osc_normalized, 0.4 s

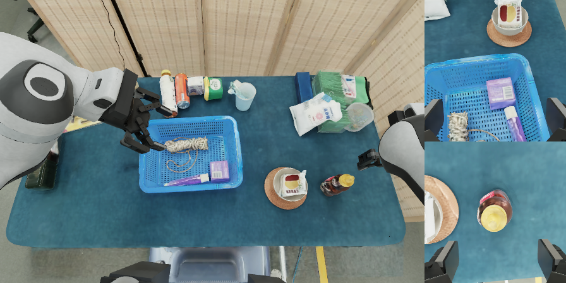R 432 -420 261, 0 0 -100, 2 -100 0, 65. L 449 131 339, 2 -67 -74, -100 -3 0, 85. Camera 228 -14 834, 38 5 -92, 10 -99 -1

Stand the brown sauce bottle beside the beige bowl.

[0.005, -0.005, 0.001, -0.004, -0.004, -0.003, -0.52, 0.000, 0.000, 0.000, 0.000, 0.000, 0.000, -1.00]
